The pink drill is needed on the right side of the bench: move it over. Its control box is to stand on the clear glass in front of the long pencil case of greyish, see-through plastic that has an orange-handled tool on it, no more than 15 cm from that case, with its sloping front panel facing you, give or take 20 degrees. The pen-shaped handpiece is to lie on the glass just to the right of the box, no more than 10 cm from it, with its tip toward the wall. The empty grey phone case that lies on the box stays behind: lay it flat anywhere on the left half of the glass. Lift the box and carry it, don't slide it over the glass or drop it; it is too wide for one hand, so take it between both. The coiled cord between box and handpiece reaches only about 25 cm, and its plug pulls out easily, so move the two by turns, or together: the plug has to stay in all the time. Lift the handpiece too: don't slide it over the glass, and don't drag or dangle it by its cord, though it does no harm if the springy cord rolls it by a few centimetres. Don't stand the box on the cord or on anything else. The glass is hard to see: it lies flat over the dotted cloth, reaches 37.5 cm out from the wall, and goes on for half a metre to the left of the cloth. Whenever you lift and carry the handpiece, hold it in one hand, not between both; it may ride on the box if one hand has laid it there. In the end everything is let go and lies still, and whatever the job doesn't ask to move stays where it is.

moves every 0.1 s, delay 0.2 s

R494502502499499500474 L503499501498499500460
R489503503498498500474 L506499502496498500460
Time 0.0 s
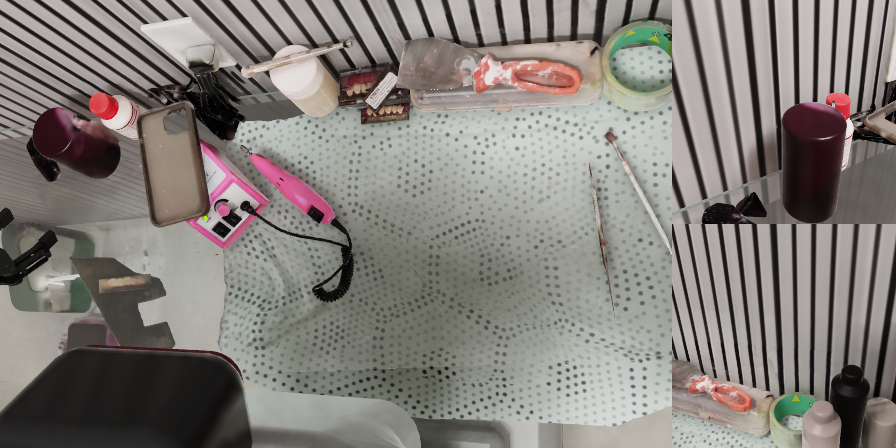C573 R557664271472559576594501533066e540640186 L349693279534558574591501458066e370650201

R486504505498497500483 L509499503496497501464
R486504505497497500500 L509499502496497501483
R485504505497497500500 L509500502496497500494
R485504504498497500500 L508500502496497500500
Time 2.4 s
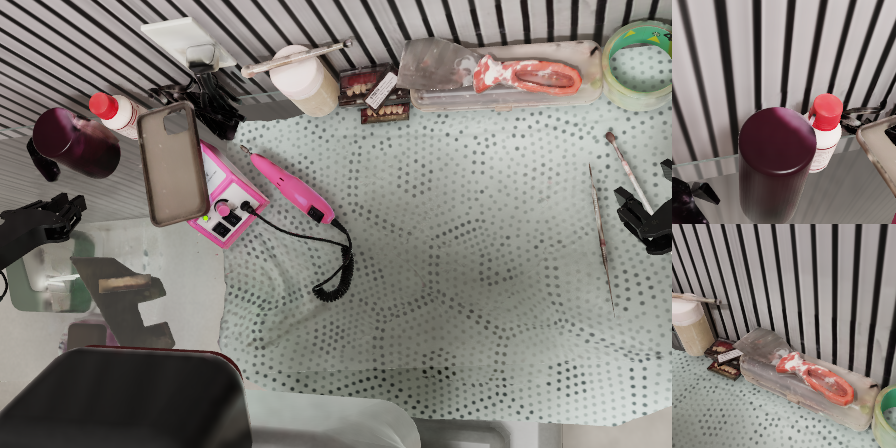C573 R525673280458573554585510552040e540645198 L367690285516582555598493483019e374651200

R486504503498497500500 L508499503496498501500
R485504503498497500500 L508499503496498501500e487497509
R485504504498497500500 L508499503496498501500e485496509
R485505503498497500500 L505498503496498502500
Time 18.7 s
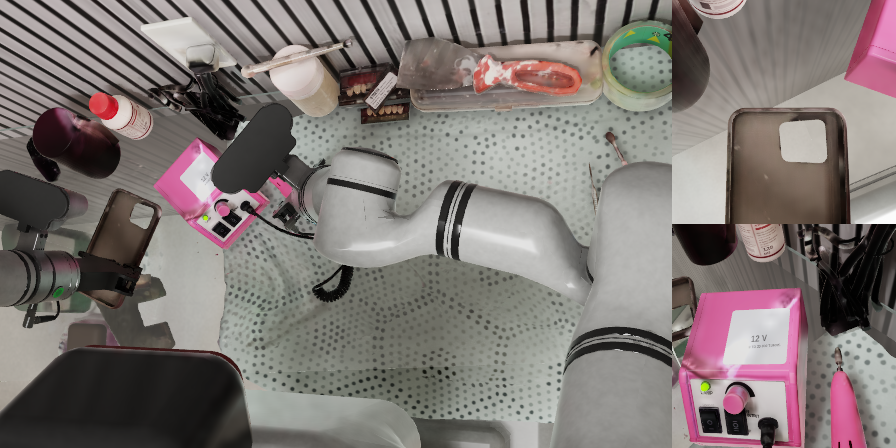C573 R431712289455587519563515576040e519634258 L375714265504599509592500460003e337624216

R500500500500500500484 L500492500500500500534
R500500500500500500488 L499490500500500500514
R500500500500500500488 L500487501
R500500500500500500488 L500485501
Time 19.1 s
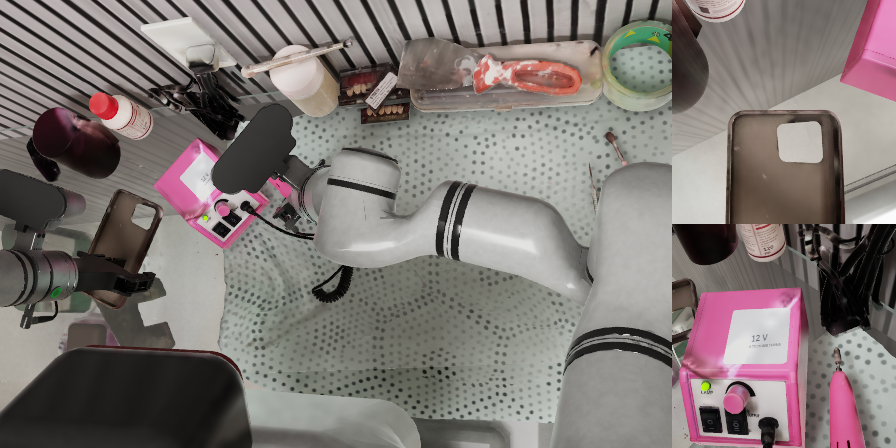C573 R431712288455587519563515576029e519634258 L375711264504599509591500459044e337623216

L501485502
L500491501
R500495501499499503490e509494502 L504494504503503499500
R500490503499498507490e516493501 L509495507505506497500
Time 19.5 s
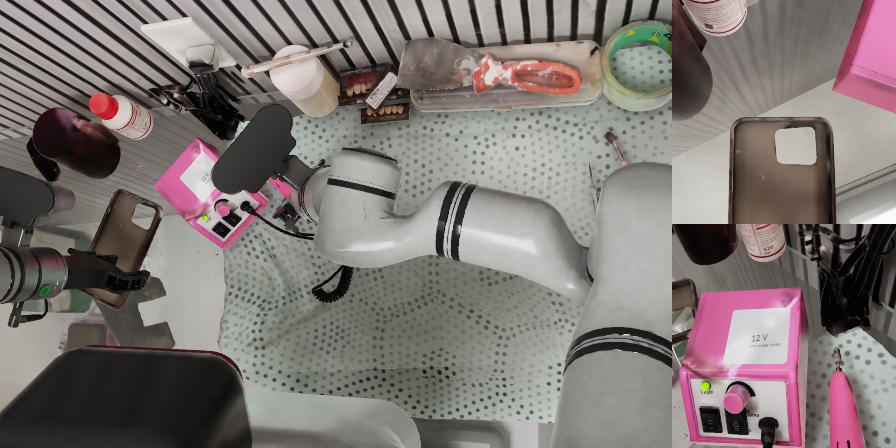C573 R431712288455587519563515576029e520634258 L376706265504599509591500459044e336621217

R501489505500499507490 L508496507505506497500
R498491507500499507490 L508497507505506497500
R493491508499498509490 L510497508506506496500
R494493509499499508490 L508498507505505497500
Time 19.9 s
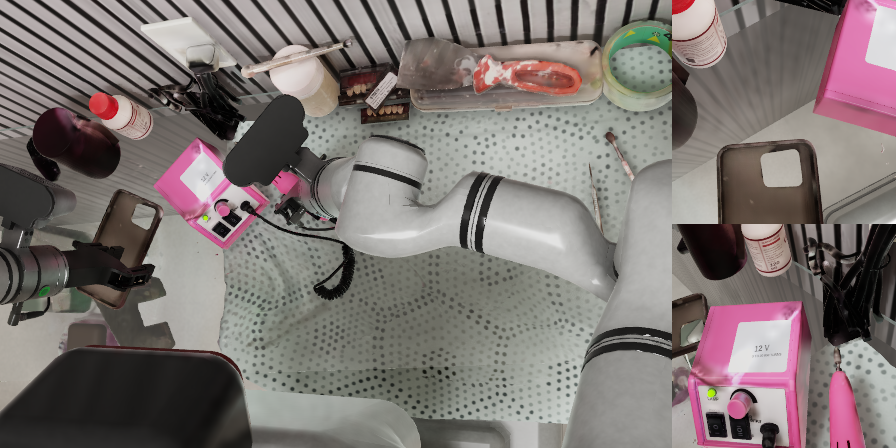C573 R430709289447583517558521578029e524633258 L380705268510598515587499451044e335620215

R493496508499500507490 L507499506504505497500
R490497508499499507490 L508499506504505497500
R489497508499499508490 L508500505503504497500e503505493
R489496506499499507490 L507500504503504498500e503505494
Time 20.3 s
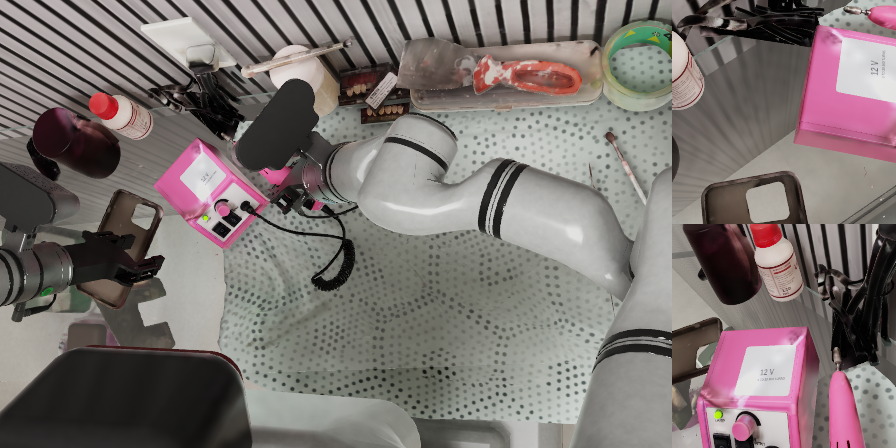C573 R427708293439577515554527580029e526632258 L384704271516596521583499444044e336620212

R490496506498500506490 L507500504503503498500
R491497506499500505490 L506500504503504498500
R491496505499500505490 L507500504503503498500
R491496504499499505490 L506501503502502498500
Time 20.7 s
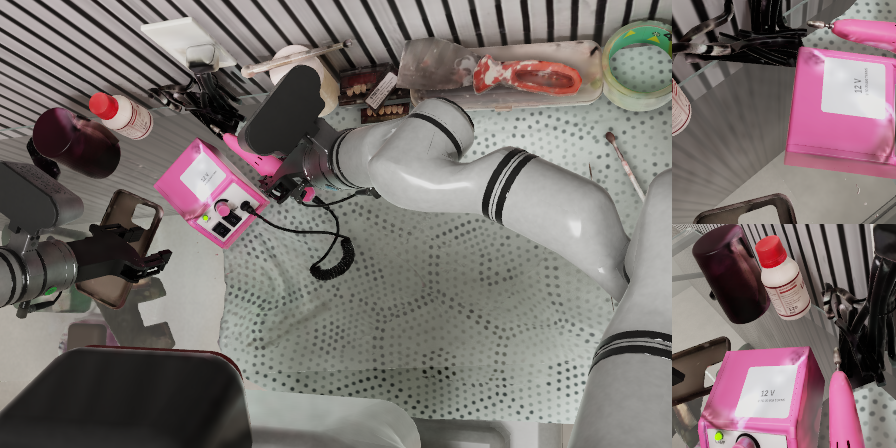C573 R424707295433573513550532580029e525633257 L386704273520595525579499439044e336621210

R492497505499500505490 L505500502502503498500
R493498504499500504490 L504500502501503498500
R494498502499500503490 L503500501
R494498502499500503490 L502500502501501499500
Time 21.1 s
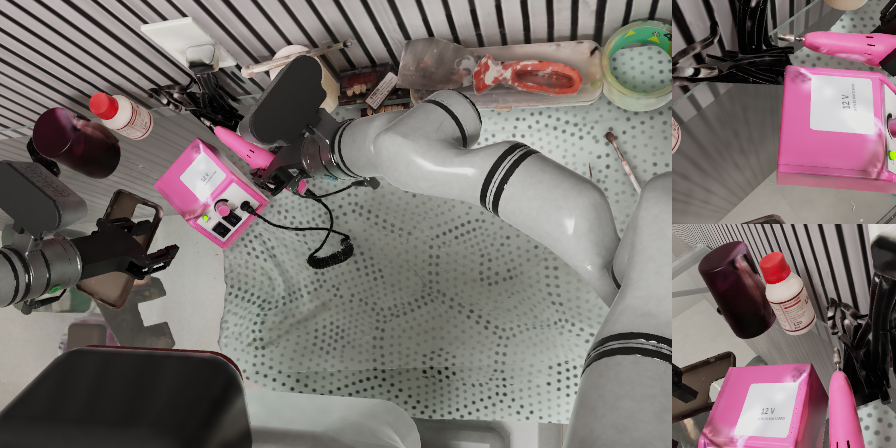C573 R422707297428569512547535581029e523635257 L388704274524593527576499436044e336622209

R494497502499500503490 L503500502502502499500
R495498502499500503490 L503501501
R495498502500499504490 L504501501501502499500
R494498502499500504490 L504500502502502499500
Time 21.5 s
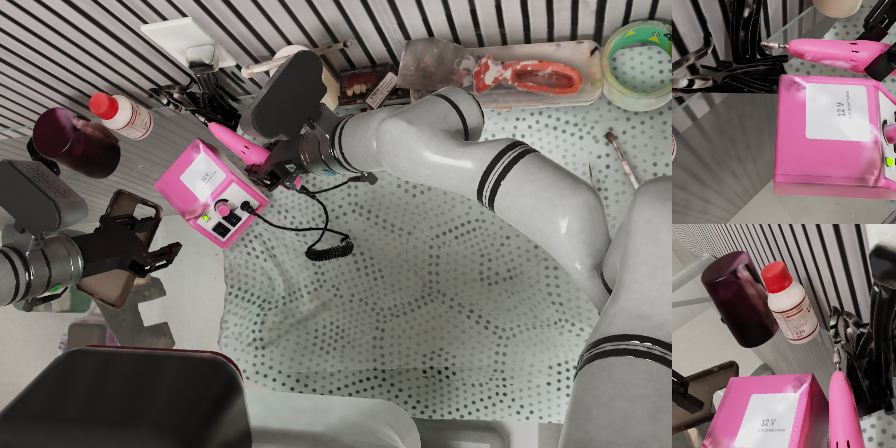C573 R420706298426567511545537581029e521636256 L389704275525593528575499434044e336622209

R494498502498500503490 L504500502502501498500
R494498501499499503490 L504500501501502499500
R494497502500499503490 L504500501501502499500
R493497502499500503490 L504500502
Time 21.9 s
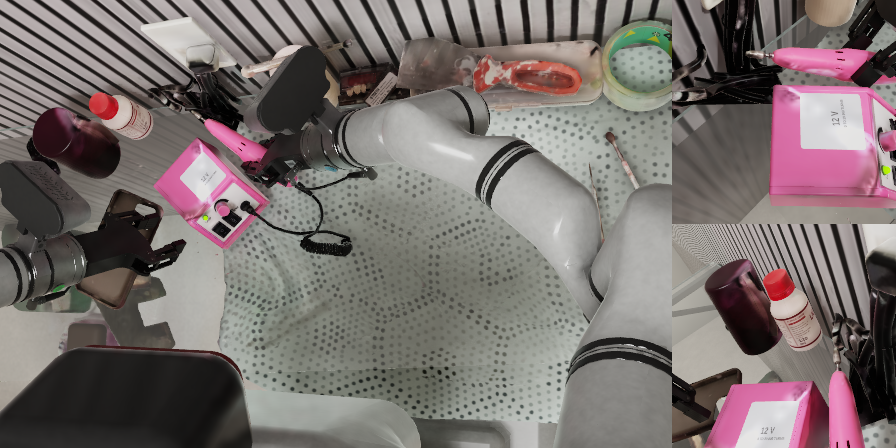C573 R419706300423564510543539582029e519637255 L391705276527592529573500432044e337622208

R494497502499500503490 L504500502501501498500
R495497501 L503500501
R497498500
R497497500
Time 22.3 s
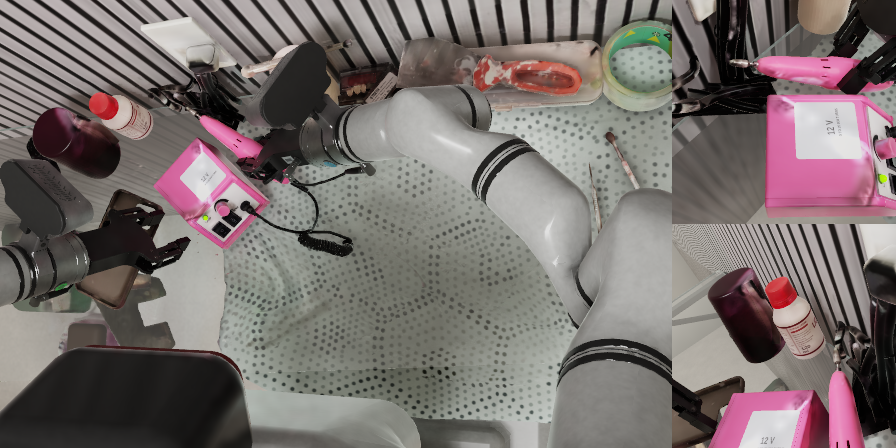C573 R417706300422561510542541581029e517638255 L392704277530591530572500430044e337622208

R498497500
R498497500
R499498501
hold
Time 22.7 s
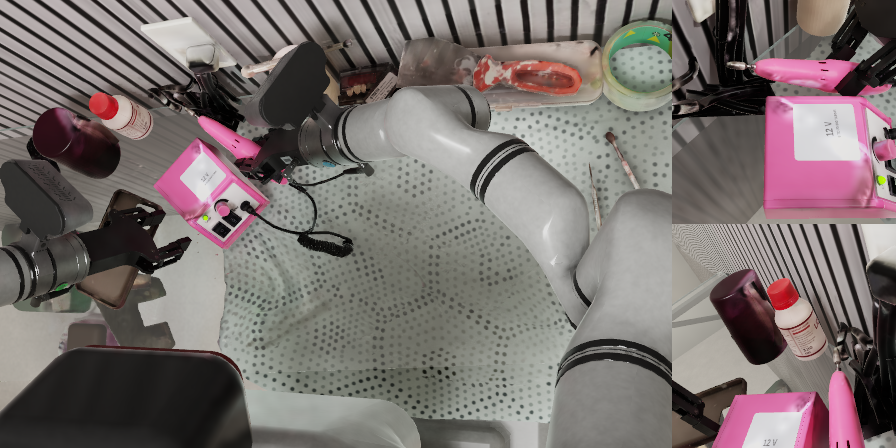C573 R417706300421561509541541581029e517638255 L392704277530591530572500430044e337622208

hold
hold
hold
R495503503 L502504504
R490505505 L505508507
